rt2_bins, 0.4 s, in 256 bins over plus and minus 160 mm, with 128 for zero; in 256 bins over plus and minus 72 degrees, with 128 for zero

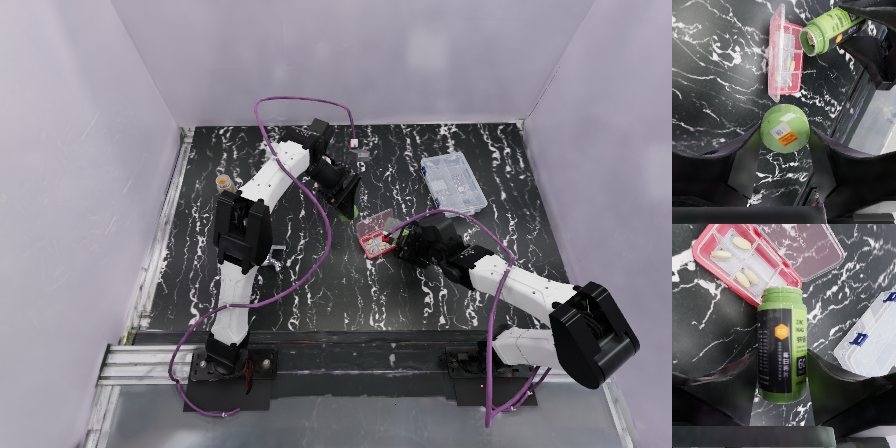R 286 -148 67, 61 37 -70, 78 -41 47, 49. L 355 29 125, -16 -66 -73, -71 -44 55, 48. Camera -162 48 952, 50 1 -87, -1 -100 -2

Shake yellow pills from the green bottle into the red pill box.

0 131 128 130 119 123 139 234 128 128 128 128 128 128 244
